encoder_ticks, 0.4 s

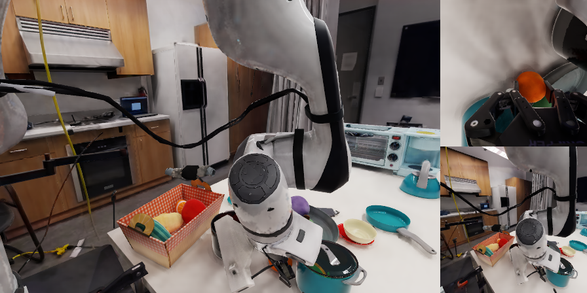R joints -36 32 25 -132 134 169 -121, 490 -61 31, 50 22 -84, 37 82 44, 47. Camera 117 -318 433, 60 75 -26, 78 -63 -3
1639,2411,2336,543,3573,3971,676,47

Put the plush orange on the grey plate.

1611,2356,2366,486,3568,3966,695,7
